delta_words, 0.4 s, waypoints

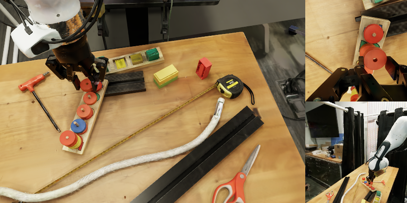R -165 513 308, 2 99 -12, 100 -3 -8, 36. Camera 601, 0 89 46, 100 0 0

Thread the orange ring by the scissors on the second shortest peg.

R left 3 down 20 near 10 tipnear 1 tipright 1 close 36
